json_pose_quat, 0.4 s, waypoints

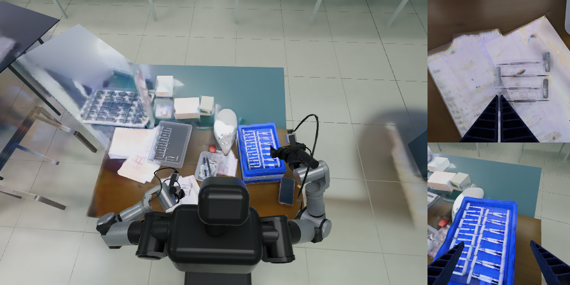R 442 -318 318, 79 22 -57, 26 -96 0, 103. L 271 232 16, 37 -5 -93, -14 -99 -1, 5. Camera -108 -11 1381, 46 2 -89, 2 -100 -1
{"right": {"position": [0.442, -0.318, 0.318], "rotation": [0.063, -0.878, -0.117, -0.459], "gripper": 0.103}, "left": {"position": [0.271, 0.232, 0.016], "rotation": [0.010, 0.980, -0.069, 0.187], "gripper": 0.005}}

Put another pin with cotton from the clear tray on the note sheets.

{"left": {"position": [0.273, 0.231, 0.029], "rotation": [0.010, 0.979, -0.075, 0.188], "gripper": 0.018}}
